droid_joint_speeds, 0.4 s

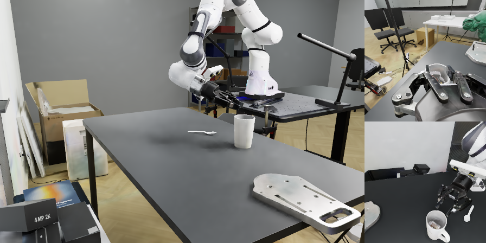R joints 1 45 13 -106 56 107 35, 451 331 172, -48 80 -37, 87 50 -5, 47. Camera 1274 1206 417, -51 -82 -26, -85 53 0

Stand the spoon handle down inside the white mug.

[0.20, -0.43, -0.14, -0.32, -0.33, 0.48, 0.18, 0.47]
